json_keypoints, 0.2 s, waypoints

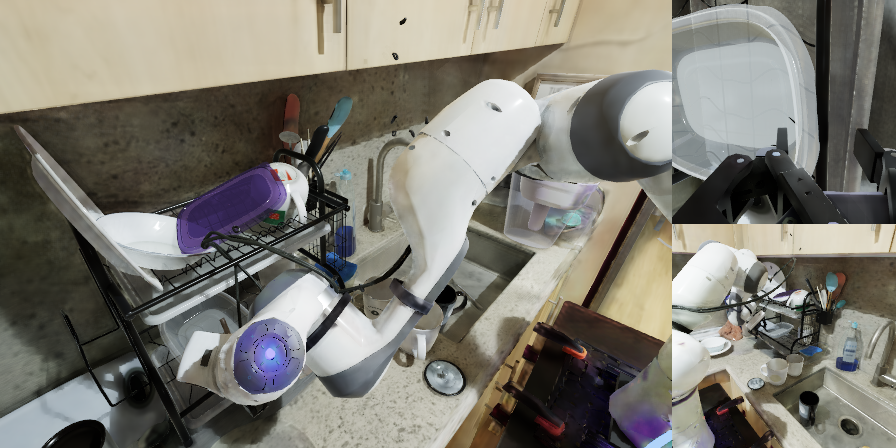R 610 447 88, 59 -12 -80, -79 10 -60, 53. Camera 221 597 638, 57 -64 -52, -75 -66 -1
{"arm": {"points": [539.3, 460.5, 183.4, 639.2, 442.7, 109.7, 581.5, 450.3, 65.8]}}

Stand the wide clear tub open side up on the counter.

{"arm": {"points": [539.9, 460.6, 183.7, 623.2, 444.8, 97.2, 597.4, 448.6, 77.8]}}
